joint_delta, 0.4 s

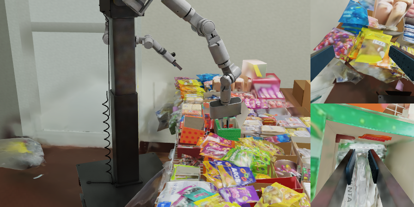R joints -39 86 -92 -25 63 -27 42, 452 -404 40, 23 34 -91, 96 -23 16, 22. L joints -80 -90 104 -93 21 41 -24, 507 431 162, 72 4 -70, 3 -100 -3, 94. Torso joints 414. Base. Camera -463 -2001 829, 29 89 -34, 95 -31 0

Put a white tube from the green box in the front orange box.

R496497500506499497500499
